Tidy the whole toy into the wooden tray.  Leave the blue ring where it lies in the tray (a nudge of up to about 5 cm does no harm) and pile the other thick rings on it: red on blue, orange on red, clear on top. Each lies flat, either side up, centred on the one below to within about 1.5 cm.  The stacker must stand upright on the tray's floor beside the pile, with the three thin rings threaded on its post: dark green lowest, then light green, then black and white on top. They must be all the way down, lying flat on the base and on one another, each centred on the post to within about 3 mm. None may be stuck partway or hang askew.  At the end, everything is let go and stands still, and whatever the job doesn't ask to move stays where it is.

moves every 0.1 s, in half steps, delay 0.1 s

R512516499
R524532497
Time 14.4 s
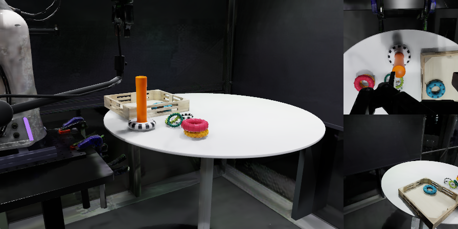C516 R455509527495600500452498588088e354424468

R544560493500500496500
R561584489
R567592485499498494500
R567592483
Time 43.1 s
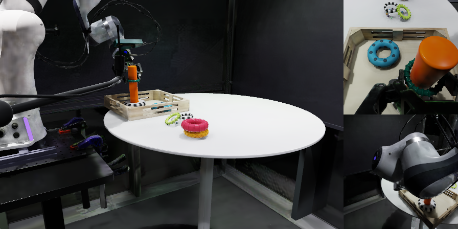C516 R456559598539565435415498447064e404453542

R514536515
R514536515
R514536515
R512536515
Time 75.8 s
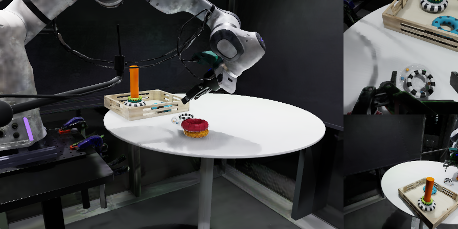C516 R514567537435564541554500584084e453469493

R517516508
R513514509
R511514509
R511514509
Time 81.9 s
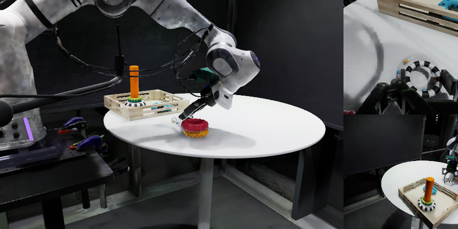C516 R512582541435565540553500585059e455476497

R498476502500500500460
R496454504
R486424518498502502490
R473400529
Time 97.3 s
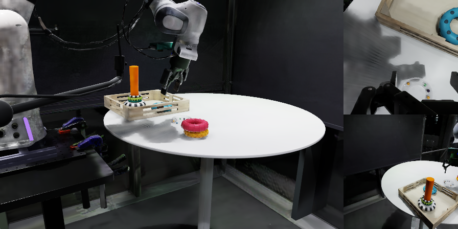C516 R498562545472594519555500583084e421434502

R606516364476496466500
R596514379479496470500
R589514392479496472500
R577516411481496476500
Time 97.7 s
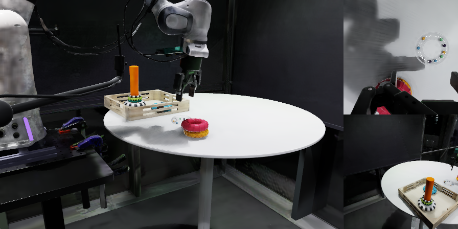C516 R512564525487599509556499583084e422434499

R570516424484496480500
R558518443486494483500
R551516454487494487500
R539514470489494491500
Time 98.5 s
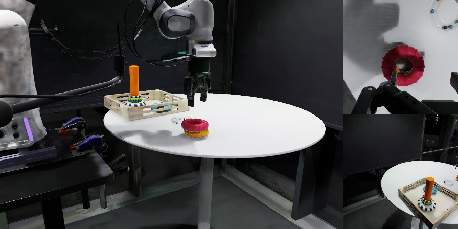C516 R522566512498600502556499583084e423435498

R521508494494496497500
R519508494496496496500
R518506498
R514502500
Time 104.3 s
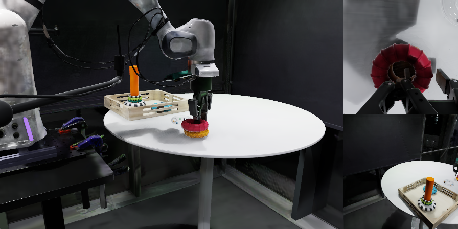C516 R525582511500600500554500584041e432443502

R496498500500500500464
R496498500500500500471
R496498500500500500472
R496498500500500500472
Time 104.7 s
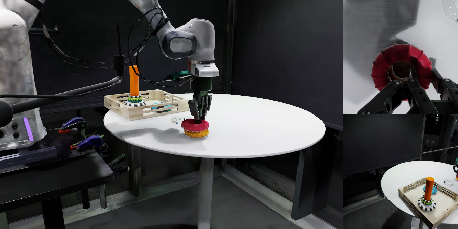C516 R525582511500600500554500584029e432443502

R496498500
hold
hold
hold
hold
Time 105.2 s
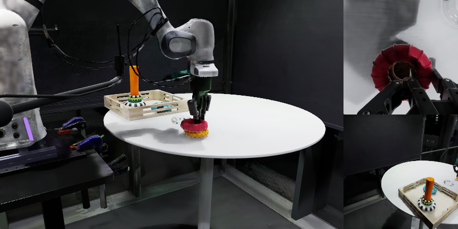C516 R524582511500600500554500584029e432443502

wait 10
R500480502
R499460506
R488436538500508500490
R473422565500518502490
R453420608498526502490
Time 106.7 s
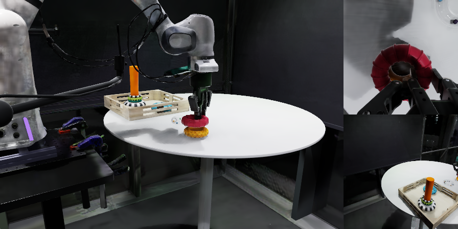C516 R525577513501600500555499583029e429441502

R438426637498532502490
R430446654496536502490
R426464657496538502490
R430488652494538503490
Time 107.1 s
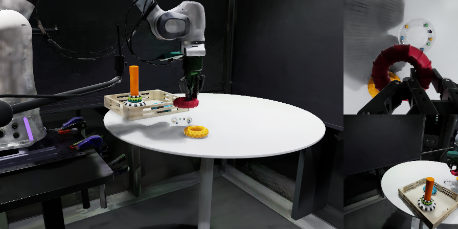C516 R517566535501600502567498574029e421436506

R435504648494538503490
R441516645494538503490
R448524648494536501490
R459532645494534501490
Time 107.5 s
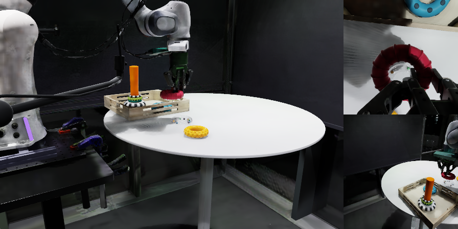C516 R505565559500600502579499561029e415436514

R465540641494534503490
R475546625494530503490
R482548613496528502490
R491556587496522502490
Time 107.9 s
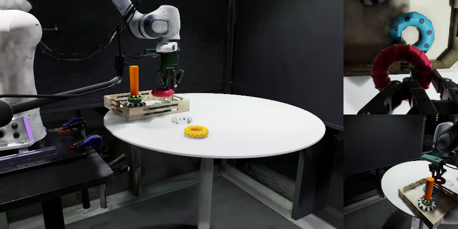C516 R497568579501600501587499548029e413439522

R497562569498518502490
R505562544498512502490
R509562529498508502490
R514546521500506502490
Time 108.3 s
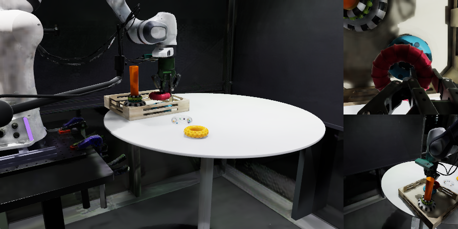C516 R494574587500600500591500542029e414444528

R514534519
R514522519
R514516519
R514514519
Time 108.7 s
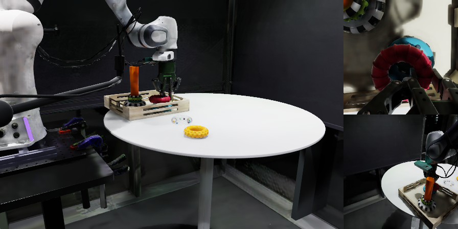C516 R494577588499600499591501542029e415446530

R514516517
R512516515
R509514509
R507510505
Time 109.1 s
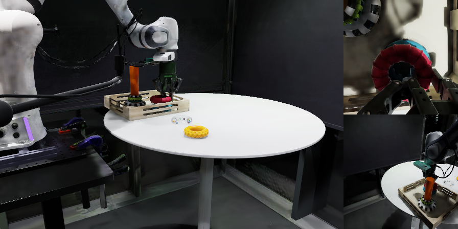C516 R495578589500600500591501541029e416447530

R502504502
hold
R496496500
R496494498
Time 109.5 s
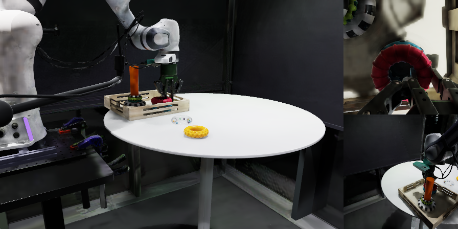C516 R496580590499600500592500540029e417449531

R496496498
R496496496
R496496496
R496496496
R496496496
R496496496
R496496496
R496496496
R496496496
R496496496
R496498496
R496500496
hold
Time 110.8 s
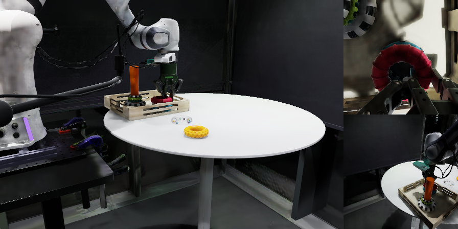C516 R496579590499600500592500540029e417448530

hold
hold
R502500502498500498520
R502500502498500498520
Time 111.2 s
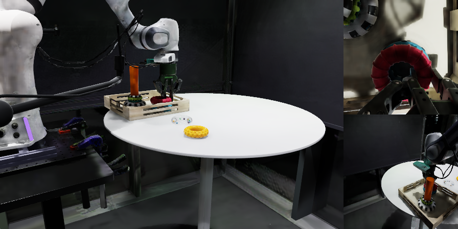C516 R496579590499600500592501540029e417448530

R504500500498500498520
R504500498498500498513
R506500497
R506500497
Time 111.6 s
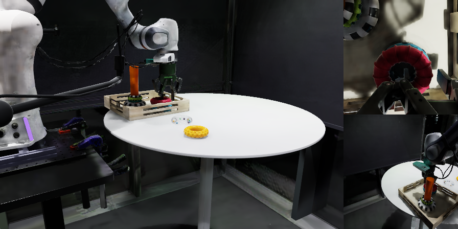C516 R495579590499600500592501540049e416448530

R506500497
R504500498
hold
hold
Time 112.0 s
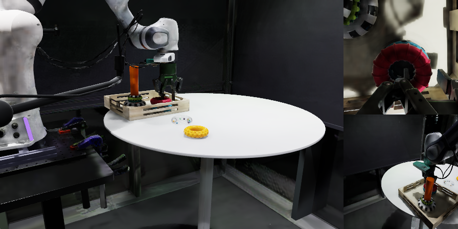C516 R496579590500600499592500540049e416448531

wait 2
R502480498
R504458496
R516434460
R524418427
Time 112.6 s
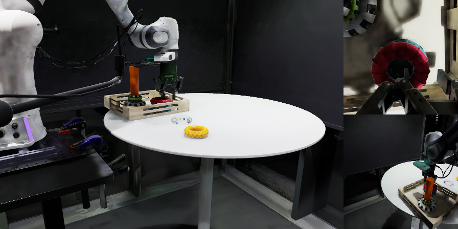C516 R497577589501600499592499540049e416447530

R536428382
R538446349
R540470329503496506500
R539486323503496506500
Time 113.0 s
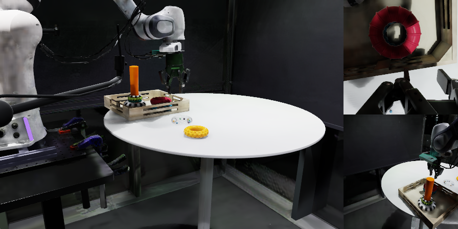C516 R505567575502600498592498538049e415442523

R540500327503496506500
R543510336504494504500
R546516344504494502500
R546520348504494502500
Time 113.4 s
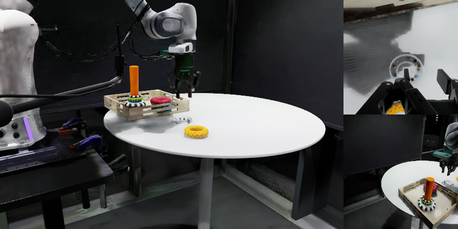C516 R513567547500600497593501538049e419438514

R545520360506494499500
R544520371506494499500
R540520389506496499500
R538520401506496499500
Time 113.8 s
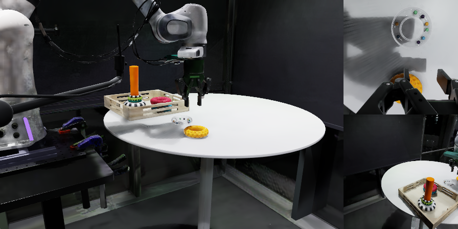C516 R520569524500600497592502538049e423438508

R536520422506496499500
R533522434506496499500
R531520452506496499500
R528518465504496500500
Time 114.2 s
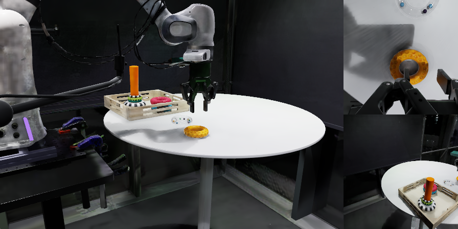C516 R524571510499600498592502538049e426438503

R526516481504496500500
R522514496504496498500
R518512502504496498500
R517510506504496500500
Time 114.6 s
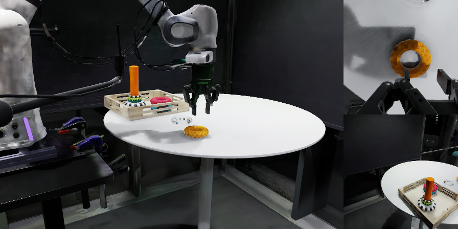C516 R525571506499600498592502538049e427439502

R517510506504496500500
R517510506504496500500
R515510504
R510508501
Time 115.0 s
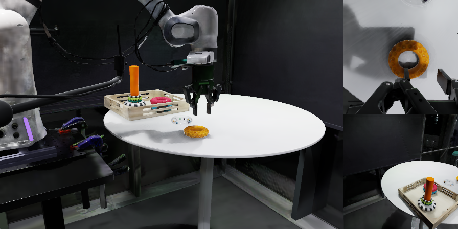C516 R526572507500600499592501540049e428440503

R506506499
hold
hold
R498496504
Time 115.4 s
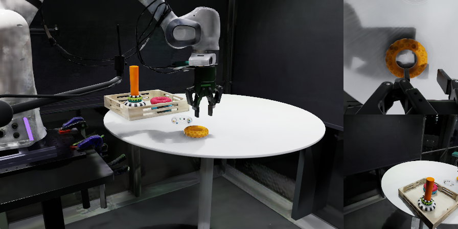C516 R527573507499600499592501540049e429441503

R496496504
R496496502
R496498500
R496496500
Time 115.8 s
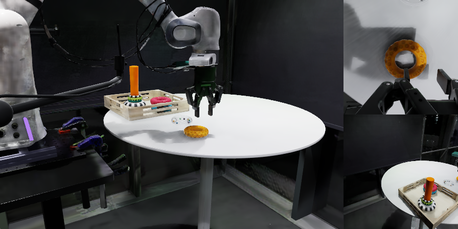C516 R527573507500600499591501540049e429441503

R496496500
R496496500
R496496500
R496496500
R496496500
R496496500
R496498500
R496500498
R496500498
R496502498
R496500498
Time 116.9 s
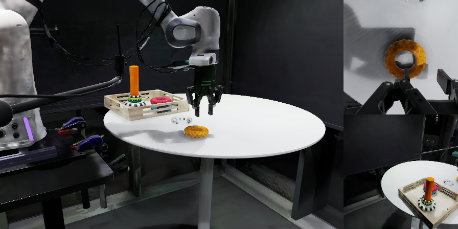C516 R527573507500600500591500540049e429441503

hold
hold
hold
R504518502
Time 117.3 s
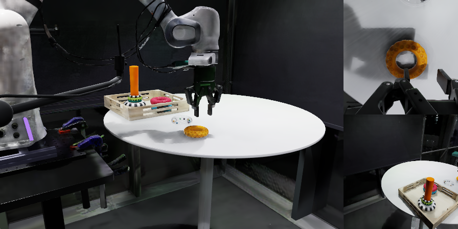C516 R527573507499600500592501540049e429441503

R508536503
R510552503
R514568502
R516574500
R516576500
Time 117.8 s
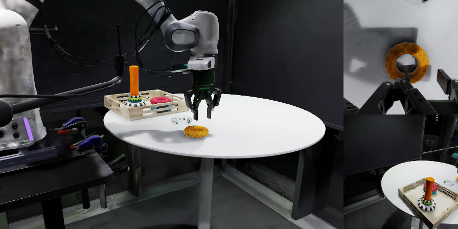C516 R526577508499600500592500540049e431442503

R518568500
R520558500
R522540500
R524528499
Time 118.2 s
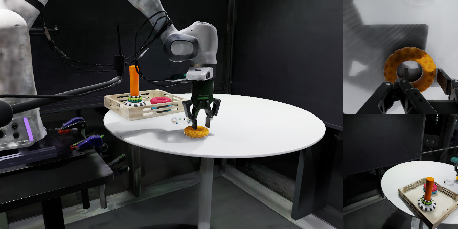C516 R526585508499600499592501539049e434446504

R524518501
R522514502
R520514502
R518516502
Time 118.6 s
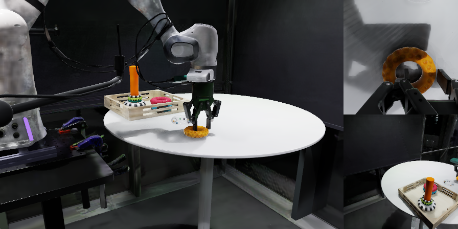C516 R526586508500600499592501539049e435447504

R516516500
R512514499
R508508497
R504502498
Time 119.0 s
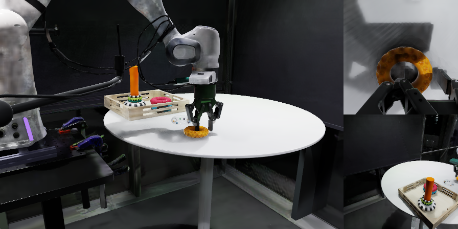C516 R528588508500600500592500540049e436448505

hold
R498494500
R496494500
R494496499
